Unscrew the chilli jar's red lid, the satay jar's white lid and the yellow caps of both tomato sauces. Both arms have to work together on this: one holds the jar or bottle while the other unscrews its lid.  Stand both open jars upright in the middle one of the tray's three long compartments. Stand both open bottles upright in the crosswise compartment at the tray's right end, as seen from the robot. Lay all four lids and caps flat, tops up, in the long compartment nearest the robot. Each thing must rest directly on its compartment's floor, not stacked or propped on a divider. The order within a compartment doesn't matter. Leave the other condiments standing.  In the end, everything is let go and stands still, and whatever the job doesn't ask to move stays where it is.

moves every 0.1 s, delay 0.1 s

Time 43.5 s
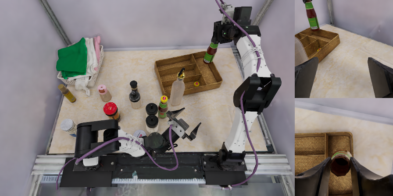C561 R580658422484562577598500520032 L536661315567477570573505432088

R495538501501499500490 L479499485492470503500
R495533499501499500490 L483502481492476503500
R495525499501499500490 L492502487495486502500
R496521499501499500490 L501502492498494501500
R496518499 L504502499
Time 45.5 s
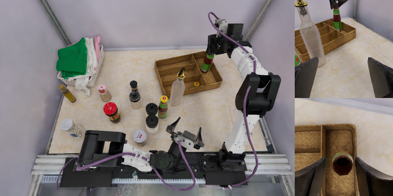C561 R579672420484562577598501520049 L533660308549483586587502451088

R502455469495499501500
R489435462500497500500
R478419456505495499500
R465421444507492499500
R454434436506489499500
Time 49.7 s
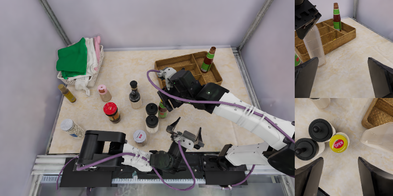C561 R512664338455573551575500566059 L533660308549483586587502451088

R484516514501499501492
R485514513
R490509509
R495506505
R498504502
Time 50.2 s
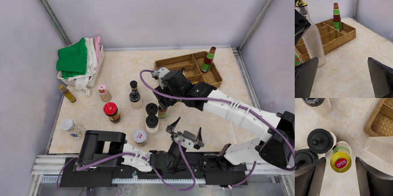C561 R507669342455573551575500566051 L533660308549483586587502451088

R500503500
R501504500
R501504499
R501505499
R502505499
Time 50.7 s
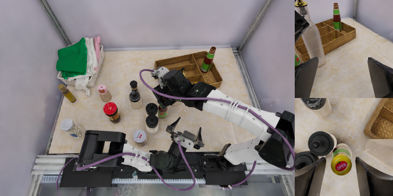C561 R506669343454572552575500566051 L533660308549483586587502451088

R502506498499500500465
R503505498499500499465
R502502499499500500475
R502501499499500500485
R502501499499500500485
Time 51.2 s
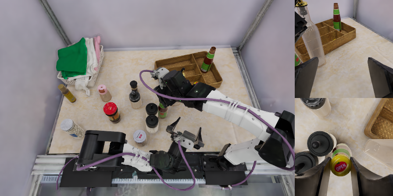C561 R507670343454572552575500566032 L533660308549483586587502451088

R501501498499500500485
R501501498
R501501498
R497473503504501505490
R494445508508503509490
R520434503506522507490
R546424499504542505490
R569418495506558503490
R585419489508567500490
R582424489510562500490 L505503502499513500500
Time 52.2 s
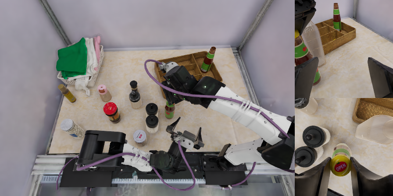C561 R517658340473576559591500541032 L533660308549483586587502451088

R575431490510557500490 L511506504499525500500
R557446492508543499490 L507506511499532502500
R541460493505533498490 L500502517498534501500
R521475500505520498490 L497499516498533500500
R507481504505510499490 L496501511498533501500
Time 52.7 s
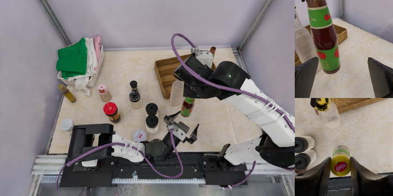C561 R536640334507576564600498491032 L533661315566483573575502434088

R504482507508505500490 L496505509498531501500
R503479509510504501490 L494507508498530502500
R503478509510504501490 L490504513499521501500
R503478509510504501490 L485501518500514501500
R503478509510503501490 L489499509500509500500
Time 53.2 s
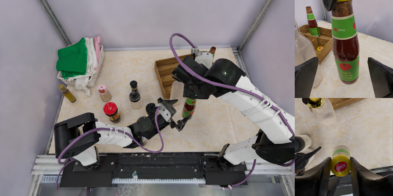C561 R536641334511578562599496487032 L529661327582484556556501417088

R504478509510503501490 L493500499500507500500
R504481509510503500490 L497501491499506500500
R506486508508504499490 L498502490499505501500
R506491507506503498490 L496502493499503500500
R506495505504503498490 L496502494
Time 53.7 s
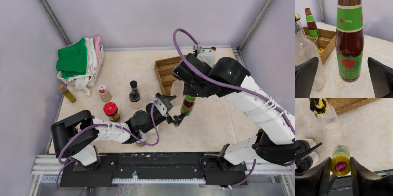C561 R536636335510574566599500486032 L527661329585484551552501414088

R504497503503502498490 L496500495
R503499502 L498498497
L499498499
hold
hold
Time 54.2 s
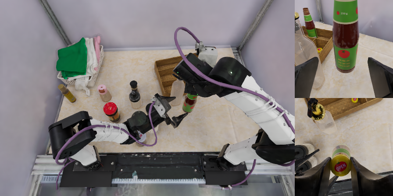C561 R537635336512572568599498484032 L526660328585483550551500414088

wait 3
L509501505500500501495
L519501510500500501495
L531501516500500501490
L540501522500500501493
L539502522500500501491
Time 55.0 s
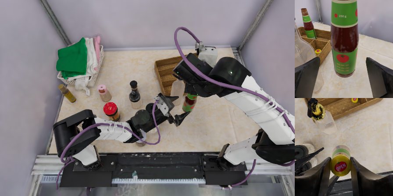C561 R537635336512572568599498484032 L533660331585483549550500414077

L534502520500500501495
L522501514
L512500510
L506500507
L504500507
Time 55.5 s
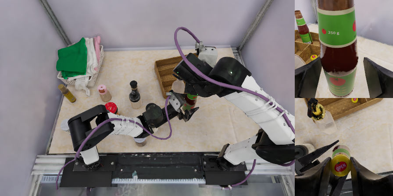C561 R537635336512572568599498484032 L540661334586484549549501413073

L504499507
L504499507
L504499506500499500464
L503501504500499500464
L502502501500499500473
